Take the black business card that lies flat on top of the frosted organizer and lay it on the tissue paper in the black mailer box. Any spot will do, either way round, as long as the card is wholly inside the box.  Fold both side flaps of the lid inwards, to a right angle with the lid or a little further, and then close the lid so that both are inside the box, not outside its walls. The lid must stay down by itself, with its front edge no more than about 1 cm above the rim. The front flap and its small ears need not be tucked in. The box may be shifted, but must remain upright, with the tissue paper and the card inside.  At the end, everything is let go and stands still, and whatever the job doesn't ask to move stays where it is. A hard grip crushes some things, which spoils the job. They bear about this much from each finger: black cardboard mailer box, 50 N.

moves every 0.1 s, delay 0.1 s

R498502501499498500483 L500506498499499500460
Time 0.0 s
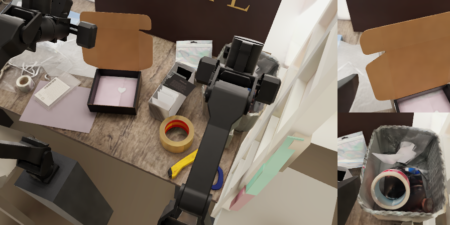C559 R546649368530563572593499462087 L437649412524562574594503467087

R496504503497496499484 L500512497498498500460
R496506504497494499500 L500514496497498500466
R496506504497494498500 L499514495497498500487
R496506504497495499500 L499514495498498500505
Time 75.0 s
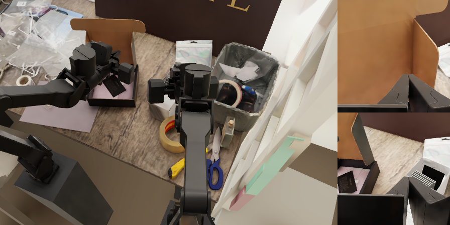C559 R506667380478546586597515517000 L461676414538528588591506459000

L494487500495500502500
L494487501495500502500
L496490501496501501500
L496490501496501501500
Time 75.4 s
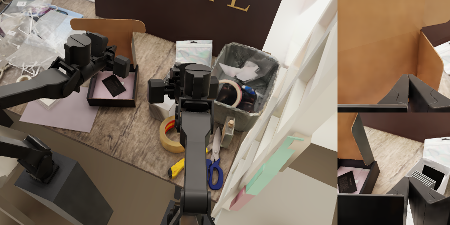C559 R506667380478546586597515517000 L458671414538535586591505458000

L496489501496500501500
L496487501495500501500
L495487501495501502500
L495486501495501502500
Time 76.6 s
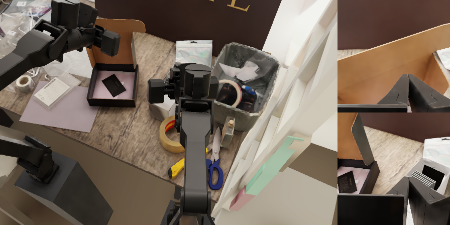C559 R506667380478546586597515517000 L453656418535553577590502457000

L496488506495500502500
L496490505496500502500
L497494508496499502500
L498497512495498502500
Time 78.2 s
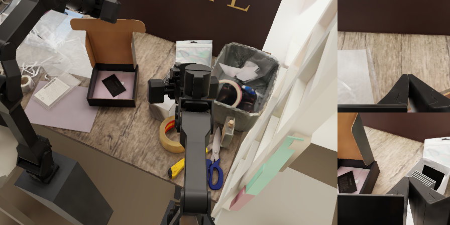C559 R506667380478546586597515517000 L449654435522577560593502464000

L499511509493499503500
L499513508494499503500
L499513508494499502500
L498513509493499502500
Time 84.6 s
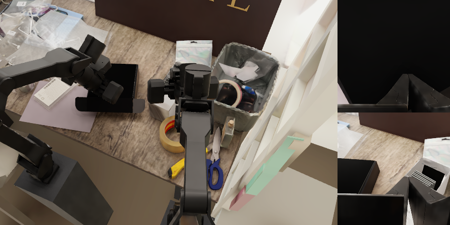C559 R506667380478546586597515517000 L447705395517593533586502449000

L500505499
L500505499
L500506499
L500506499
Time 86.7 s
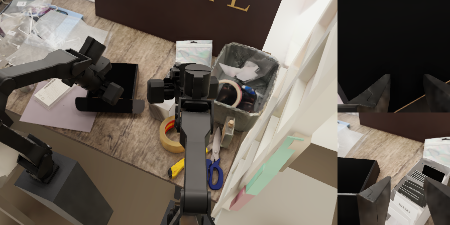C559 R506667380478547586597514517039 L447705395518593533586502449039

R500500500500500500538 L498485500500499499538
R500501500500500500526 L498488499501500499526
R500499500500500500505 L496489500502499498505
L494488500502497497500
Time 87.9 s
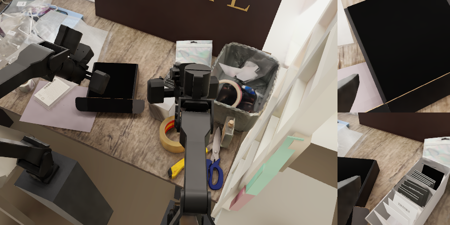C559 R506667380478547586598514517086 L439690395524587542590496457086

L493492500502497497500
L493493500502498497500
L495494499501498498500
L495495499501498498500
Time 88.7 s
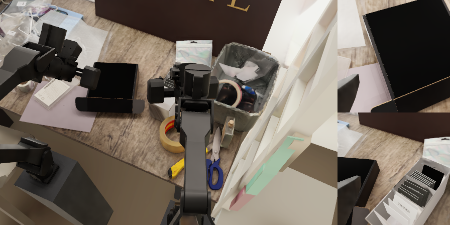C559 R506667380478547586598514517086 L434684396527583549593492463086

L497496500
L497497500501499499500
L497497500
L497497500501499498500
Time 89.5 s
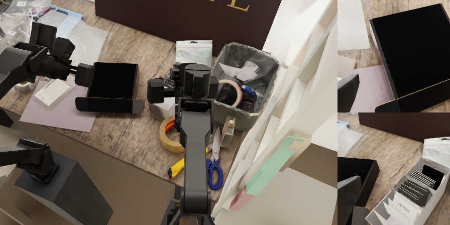C559 R506667380478547586598514517086 L432681396529581552593489465086

L497497500
L497496500501498499500
L498497500
hold
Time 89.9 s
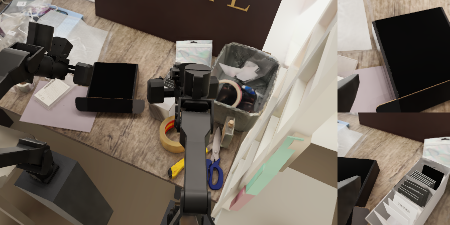C559 R506667380478547586598514517086 L431680396529580553594489467086

hold
hold
hold
hold
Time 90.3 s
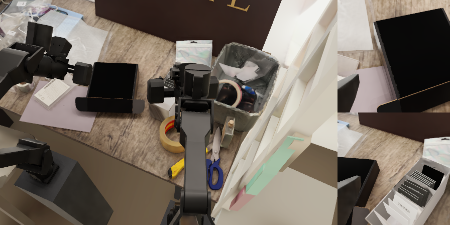C559 R506667380478547586598514517086 L431680396528580553594489467086

hold
hold
hold
hold
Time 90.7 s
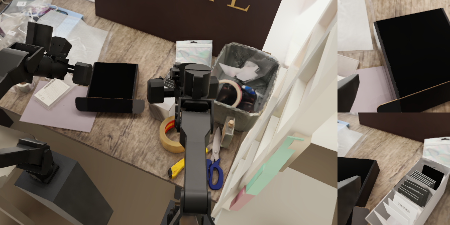C559 R506667380478547586598514517086 L431679396528580553594489467086

hold
hold
hold
hold
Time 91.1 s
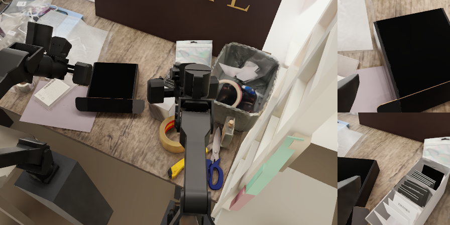C559 R506667380478547586598514517086 L431679396528580553594489467086

done
